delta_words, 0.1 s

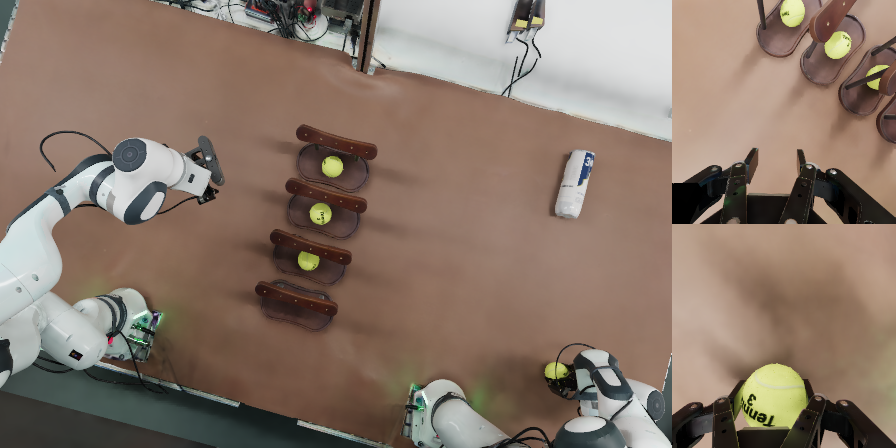R 706 1411 -395, -20 98 -5, -81 -20 -55, 64. L -335 1183 178, 18 98 0, 36 -7 -93, 46. Camera 1436, 1 100 6, 100 -1 0

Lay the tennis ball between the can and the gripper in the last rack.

R left 1 up 2 close 40 L right 0 tipaway 0 close 1
